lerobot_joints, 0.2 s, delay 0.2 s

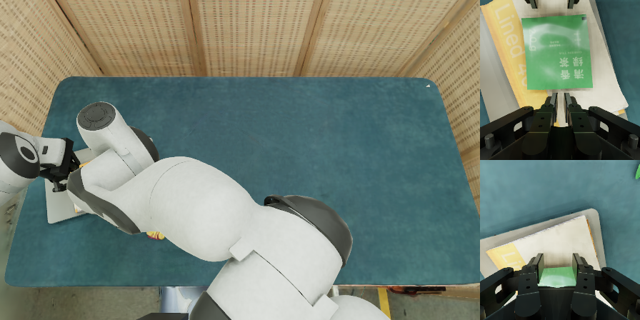R joints 43 48 7 -83 3 139 88, 484 330 64, 0 18 -98, -100 -5 -1, 37. L joints 39 20 -11 -130 -12 144 81, 467 463 61, 1 -21 -98, -100 -5 0, 10. Camera 211 0 851, 37 0 -93, 1 -100 1
{"right_j1.pos": 43.4, "right_j2.pos": 48.2, "right_j3.pos": 6.7, "right_j4.pos": -83.2, "right_j5.pos": 3.3, "right_j6.pos": 138.8, "right_j7.pos": 87.5, "right_grip.pos": 43, "left_j1.pos": 38.7, "left_j2.pos": 20.4, "left_j3.pos": -10.8, "left_j4.pos": -129.7, "left_j5.pos": -12.2, "left_j6.pos": 143.6, "left_j7.pos": 80.7, "left_grip.pos": 12}

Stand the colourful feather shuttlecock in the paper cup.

{"right_j1.pos": 40.7, "right_j2.pos": 40.8, "right_j3.pos": 7.9, "right_j4.pos": -90.1, "right_j5.pos": 4.3, "right_j6.pos": 137.8, "right_j7.pos": 85.5, "right_grip.pos": 43, "left_j1.pos": 40.1, "left_j2.pos": 16.9, "left_j3.pos": -9.5, "left_j4.pos": -126.7, "left_j5.pos": -10.8, "left_j6.pos": 137.6, "left_j7.pos": 80.9, "left_grip.pos": 12}
